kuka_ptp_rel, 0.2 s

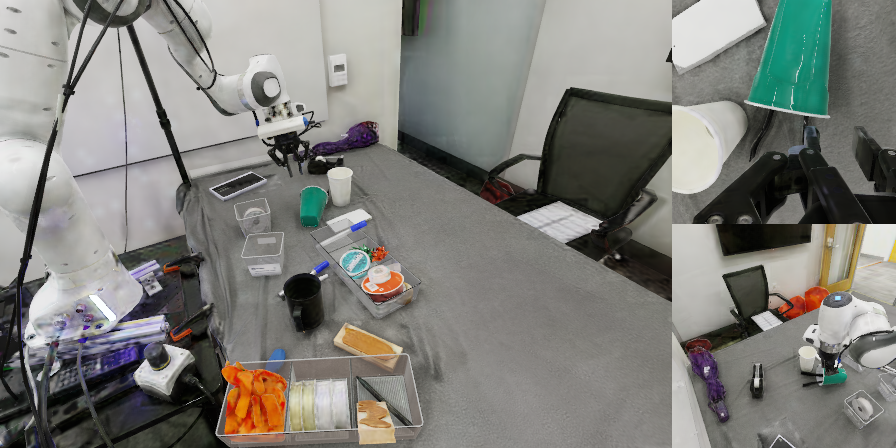R joints 17 25 9 -115 -22 138 -25, 559 240 147, 9 -16 -98, -90 40 -15, 28. Camera 260 -731 621, 33 75 -57, 89 -44 -7

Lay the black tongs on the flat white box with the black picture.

PTP_REL {A1 0.91, A2 4.19, A3 -0.72, A4 3.17, A5 -0.72, A6 0.91, A7 0.85}
GRIP(28.4)
